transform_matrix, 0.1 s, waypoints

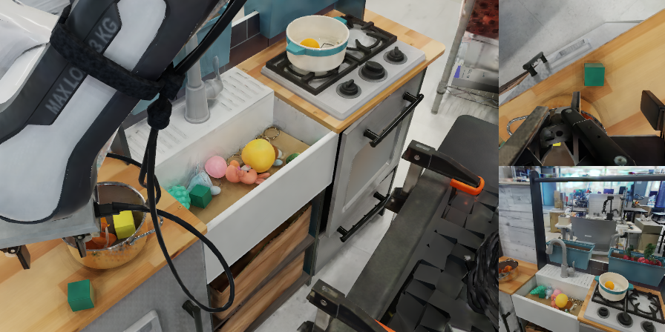R 650 270 281, 0 0 -100, 62 79 0, 62. Camera 240 422 823, 41 -55 -72, -80 -60 0
matrix: -0.787 0.617 -0.003 0.650 0.617 0.787 -0.001 0.270 0.002 -0.003 -1.000 0.281; gripper: 0.062

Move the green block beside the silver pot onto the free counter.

matrix: -0.786 0.618 0.000 0.652 0.618 0.786 0.000 0.266 0.000 0.000 -1.000 0.235
